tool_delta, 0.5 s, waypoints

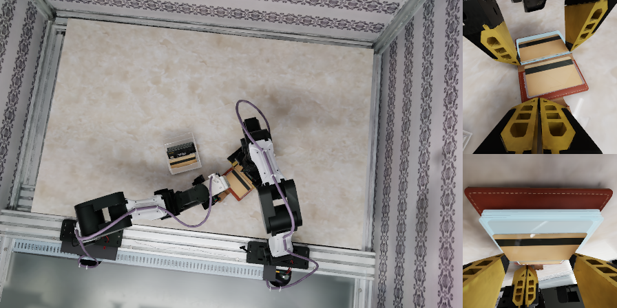R 42 1426 188, -20 94 -28, 69 -8 -72, 84. L -37 1437 156, 68 64 37, 48 0 -88, 0. Camera 1451, 0 98 18, 100 0 0

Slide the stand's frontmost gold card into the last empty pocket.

R499499501501499500509 L495500501500496501500
